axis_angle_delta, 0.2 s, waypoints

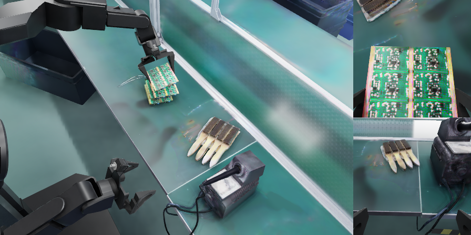R 300 -246 127, 93 0 -36, 0 -100 1, 99. L 579 127 108, 0 -66 -75, -97 18 -16, 97. Camera 164 -636 863, 35 55 -76, 85 -53 0

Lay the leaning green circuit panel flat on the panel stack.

left position: 0.0 -0.1 -0.5; rotation: -0.88 -0.46 0.11 0.3; gripper: 8.0
